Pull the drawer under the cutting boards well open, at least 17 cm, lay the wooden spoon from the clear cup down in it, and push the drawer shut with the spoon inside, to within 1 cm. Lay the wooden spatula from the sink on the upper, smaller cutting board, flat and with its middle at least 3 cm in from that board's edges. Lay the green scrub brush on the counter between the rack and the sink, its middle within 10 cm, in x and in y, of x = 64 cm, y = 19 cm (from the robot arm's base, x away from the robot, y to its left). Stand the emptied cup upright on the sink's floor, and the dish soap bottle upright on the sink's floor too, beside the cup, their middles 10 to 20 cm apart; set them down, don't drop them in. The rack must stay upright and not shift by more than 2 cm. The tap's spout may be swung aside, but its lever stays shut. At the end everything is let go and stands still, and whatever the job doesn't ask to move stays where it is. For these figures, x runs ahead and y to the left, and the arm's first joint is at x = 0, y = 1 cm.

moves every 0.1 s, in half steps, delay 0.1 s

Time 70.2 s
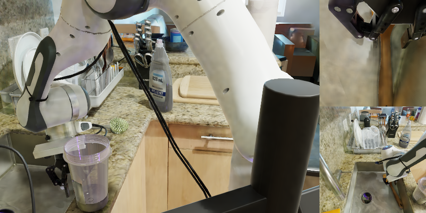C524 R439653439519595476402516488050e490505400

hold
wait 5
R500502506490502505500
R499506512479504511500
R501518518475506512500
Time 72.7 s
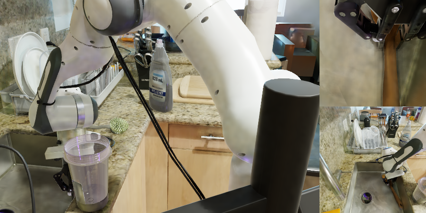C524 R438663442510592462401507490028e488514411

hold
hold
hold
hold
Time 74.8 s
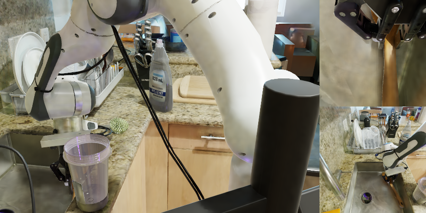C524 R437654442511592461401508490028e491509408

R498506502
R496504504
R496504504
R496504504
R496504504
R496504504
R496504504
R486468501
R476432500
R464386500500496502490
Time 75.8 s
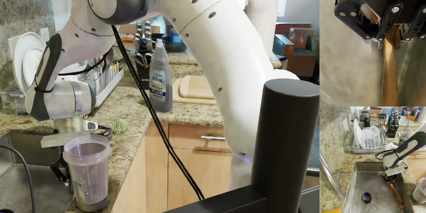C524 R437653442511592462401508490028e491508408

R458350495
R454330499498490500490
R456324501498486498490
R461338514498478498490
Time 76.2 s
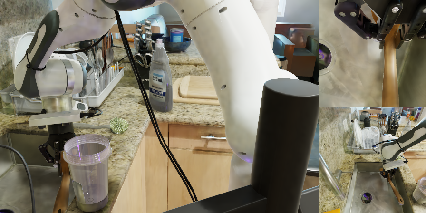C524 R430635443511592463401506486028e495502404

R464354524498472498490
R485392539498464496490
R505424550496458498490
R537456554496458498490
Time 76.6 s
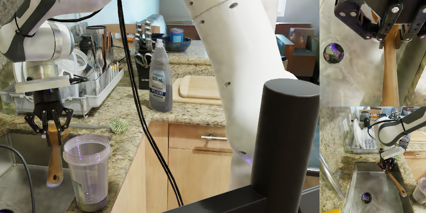C524 R425613446516593466404507473028e499497402

R561476556494462498490
R571488553494466498490
R581488543492472499490
R588484534494478500490
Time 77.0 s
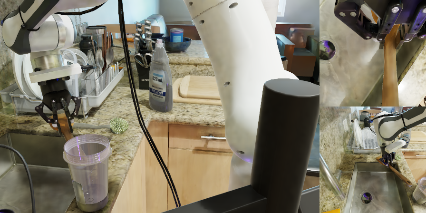C524 R433609455523593470410509457028e500497403

R597480524494482500490
R581480511494486502490
R584476505494488502490
R588478506496488504490
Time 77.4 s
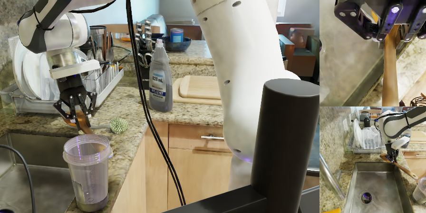C524 R443609461527592471414510450028e503495404

R598478508496488504490
R582482505496490504490
R584482505496492506490
R586484508498492506490
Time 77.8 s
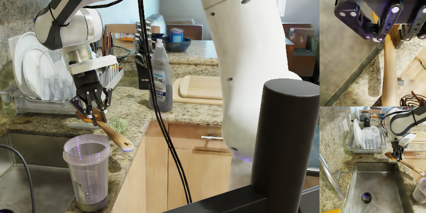C524 R457606464529591471416510447028e509491403

R594484510498492506490
R578486507498492506490
R580484505498492506490
R582484507500492506490
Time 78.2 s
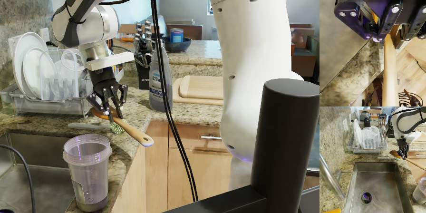C524 R469605467529591471417509445028e515487402

R592484510500492506490
R576486507500492506490
R578486507498492506490
R582486509498490506490
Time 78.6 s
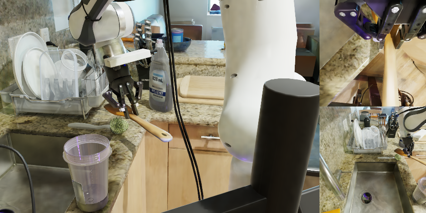C524 R481603470530591472418509443028e520484401

R589488512500490506490
R574490509500492506490
R578490509500492506490
R579488511500490506490
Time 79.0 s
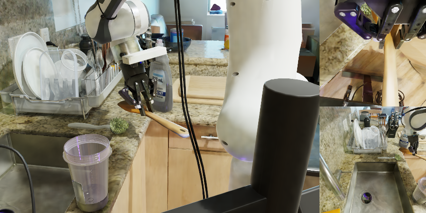C524 R491602472531591473420509441028e524483400

R587488516500488506490
R573490513500490506490
R575492515500488506490
R577492517500486506490
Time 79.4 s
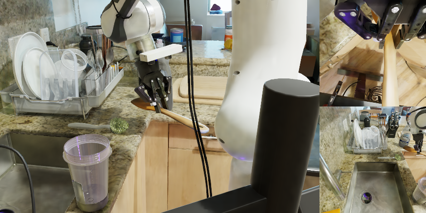C524 R505601476532591474422509438028e529481399

R585494522500484504490
R569494516498486504490
R571496521498484506490
R575498525500482506490
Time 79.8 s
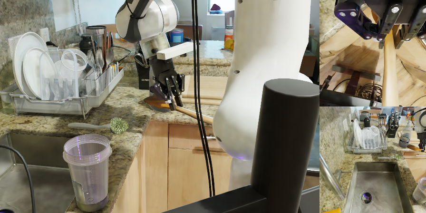C524 R516600479533591475426509434028e532480398

R582498531500480506490
R569498524500484506490
R568498530500482506490
R568500536500478504490
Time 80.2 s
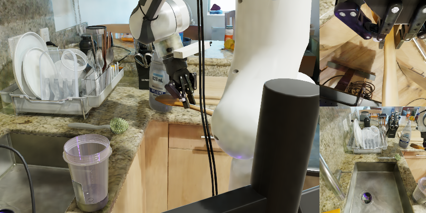C524 R527600484534591477430509429028e535480399

R575502545500474504490
R562504538500478504490
R561508546498476504490
R563512554498474502490
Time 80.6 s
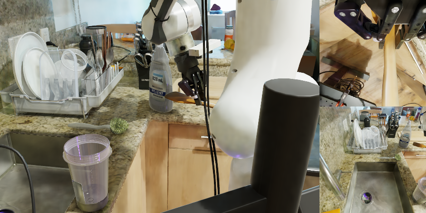C524 R536600489535591481437508423028e536480400

R568514567498472502490
R556512560498478500490
R555510572498478500490
R553510582498476500490
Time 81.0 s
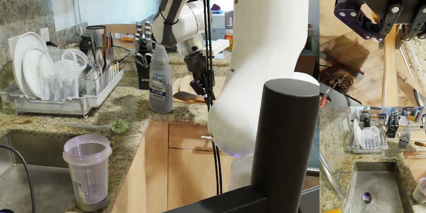C524 R546601496536592485446507416028e536481403

R556510594498474500490
R547508579498478498490
R545510585498480498490
R540510591498480500490
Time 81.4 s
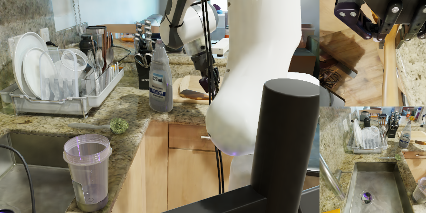C524 R554602506538592489455508411028e535484408

R544508601498478500490
R534508586498482502490
R532510590498484502490
R528512596498484504490
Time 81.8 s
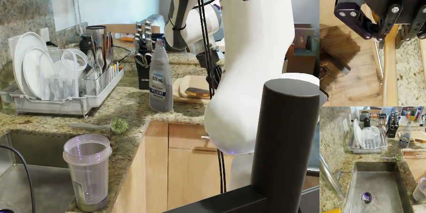C524 R559602515540591492463509408028e533487414

R527512606498484504490
R520512591498488504490
R520514595498488504490
R520516599498488506490
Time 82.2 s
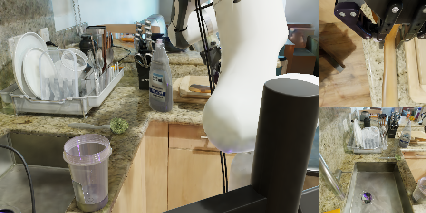C524 R565602528542591495470509405028e532493422

R521514608498486506490
R518514591496488506490
R518516593496490504490
R518520595496490504490
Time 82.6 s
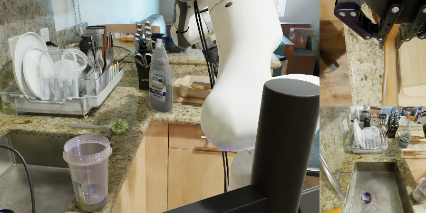C524 R569603540542591498475510404028e532499429

R517520603496490506490
R512520587494490506490
R514526589494492506490
R512530589496492506490
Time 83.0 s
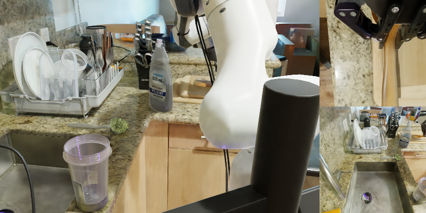C524 R572604551542591500479509403028e533508437

R508532587496492506490
R507532579496492506490
R504538562496494506490
R501540550495494508490
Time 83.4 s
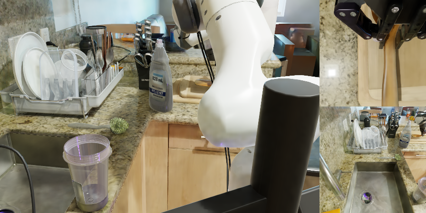C524 R574606561543590500482509402028e535517444

R497538540497496508490
R496534532497496508490
R496530526497496508490
R495528520497496508490
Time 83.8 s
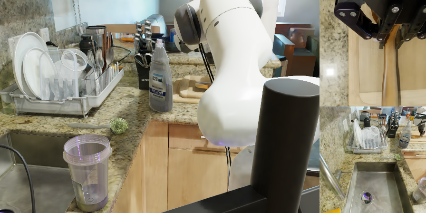C524 R575610565543590501483509402028e537524448

R493528516495498510490
R493528512495498510490
R493526510497498510490
R493520510497498510490
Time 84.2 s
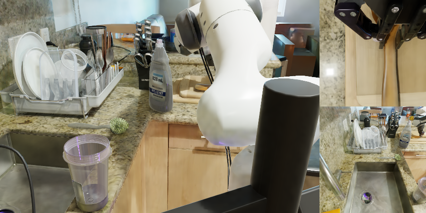C524 R575613567543590501483509402028e537527449

R493516510497498510490
R491512509497498508522
R491510509497498508522
R491512507497498508522
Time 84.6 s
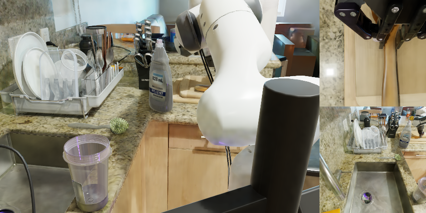C524 R575614567543590501483508402031e537528449

R496510506497498508515
R498510504498498506506
R500506502
hold
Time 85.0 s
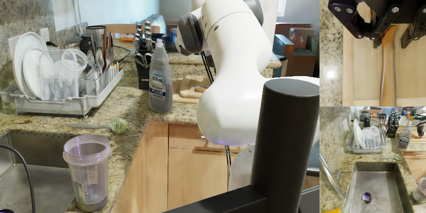C524 R575615568540592500484507402050e539530450

hold
R496498498
hold
hold
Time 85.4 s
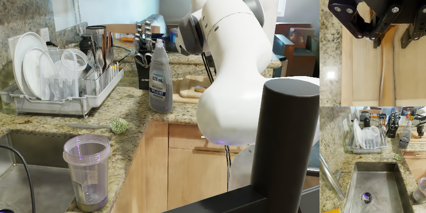C524 R575615568539592500484507401050e539531450

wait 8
R502498496
R502498496
R502498496
R502498496
hold
hold
hold
hold
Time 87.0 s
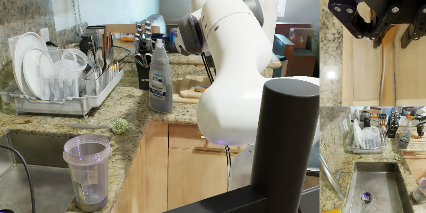C524 R575615568540592500484506401050e539531450

hold
hold
hold
hold
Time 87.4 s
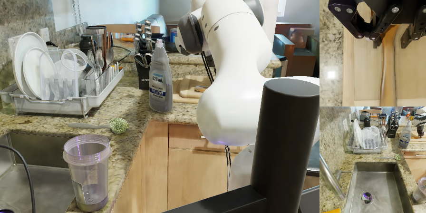C524 R575615567540592500484506401050e539530450

R498466502
R496430502
R482392493502500502500
R467366486500500506500
R438368470499498512500
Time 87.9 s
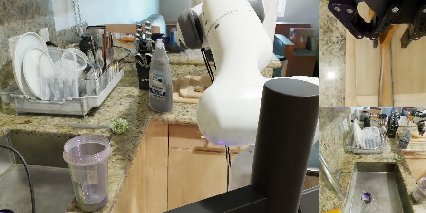C524 R573606567539592500483507402050e538526448

R413382456497498516500
R393402445497498520525
R380416438496498524525
R378418436498500526522
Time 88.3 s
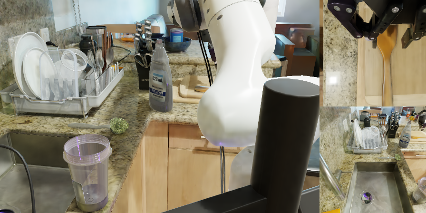C524 R562587563534594501484507402057e536515442

R380416434498502526513
R384412434498502524500
R386410434498502524500
R384412434498502524500
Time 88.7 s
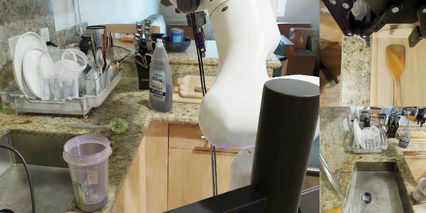C524 R544574555523597501484504401075e533504434

R382414436498502524500
R380418438498502524500
R378420440498502524500
R389434449499504522500
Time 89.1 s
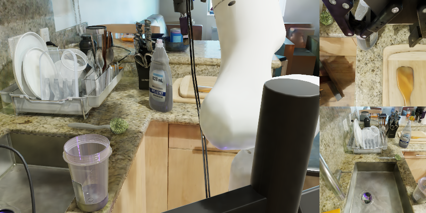C524 R526560546512599500484502401075e532497427

R406448460499504518500
R426462471499504514500
R441474478499504510500
R459484487499502508500
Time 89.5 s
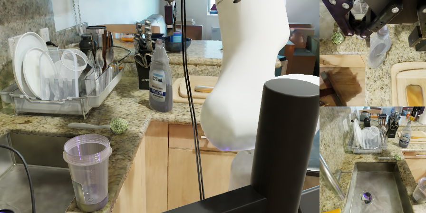C524 R512552539504600500484501401075e531493422

R464488492500502506500
R470490494
R470490494
R472490496
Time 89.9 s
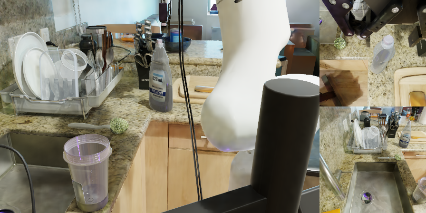C524 R507550537502600500484500401075e530492420

R474490496
R476490498
R476490498
R478490501
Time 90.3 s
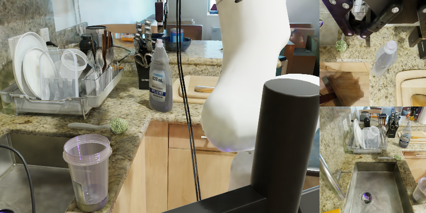C524 R504549536502600500484500401075e529492420

R484490503
R488492505
R494492506
R493492508
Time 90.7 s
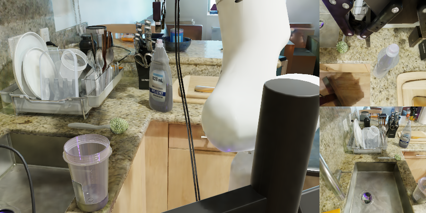C524 R502549535502600500484500401075e529492420

R493492508
R495492508
R495494508
R499498508
R499502508
